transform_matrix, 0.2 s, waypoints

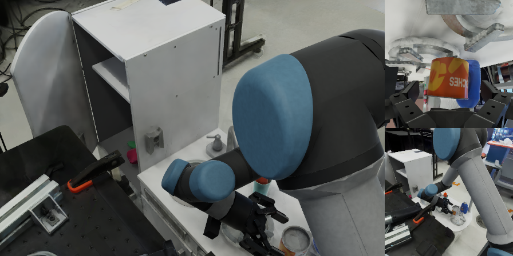R 413 -57 71, -66 -56 -50, 64 -77 0, 85. Camera 118 403 914, 58 -41 -70, -58 -81 0
matrix: 0.381 0.644 -0.664 0.413 0.320 -0.765 -0.558 -0.057 -0.867 0.000 -0.497 0.071; gripper: 0.085

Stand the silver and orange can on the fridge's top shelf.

matrix: 0.377 0.643 -0.666 0.397 0.320 -0.765 -0.558 -0.069 -0.869 -0.003 -0.494 0.056
